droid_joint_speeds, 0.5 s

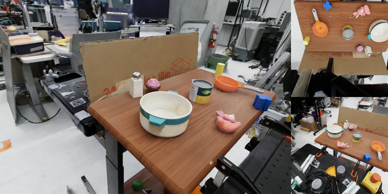R joints -1 -52 -8 -145 -2 113 -14, 358 -56 444, 34 4 -94, -13 99 0, 88. Camera 268 428 264, 68 -55 -48, -60 -79 6

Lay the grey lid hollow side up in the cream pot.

[0.02, 0.44, 0.02, 0.10, 0.02, 0.22, 0.08, 0.00]
